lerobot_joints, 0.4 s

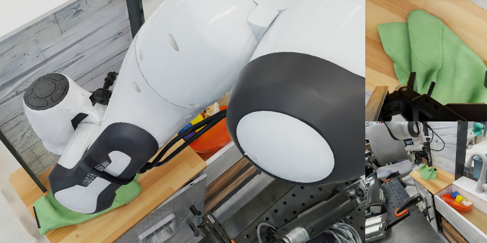R joints 18 51 7 -100 -14 152 3, 577 279 93, 1 0 -100, -52 85 -1, 88. Camera 186 321 913, 41 -31 -86, -59 -80 0
{"j1.pos": 18.2, "j2.pos": 50.9, "j3.pos": 7.1, "j4.pos": -100.2, "j5.pos": -13.7, "j6.pos": 151.6, "j7.pos": 3.3, "grip.pos": 100}

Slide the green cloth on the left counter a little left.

{"j1.pos": 17.8, "j2.pos": 50.3, "j3.pos": 7.6, "j4.pos": -100.7, "j5.pos": -13.8, "j6.pos": 151.5, "j7.pos": 3.2, "grip.pos": 100}
